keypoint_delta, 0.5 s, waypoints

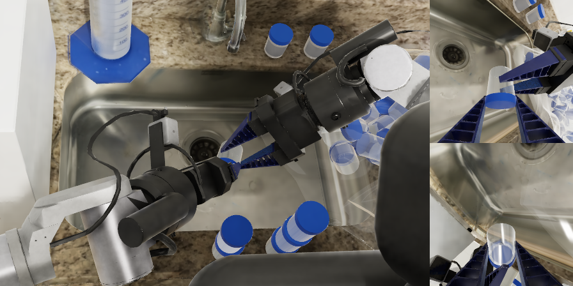R 163 761 360, -71 67 -19, 68 61 -40, 40. L 149 758 335, 58 55 60, 68 -74 2, 45. Camera 954, 15 88 44, 99 -17 0

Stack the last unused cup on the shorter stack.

R505494500484486510517515490 L500501501492509498509491499
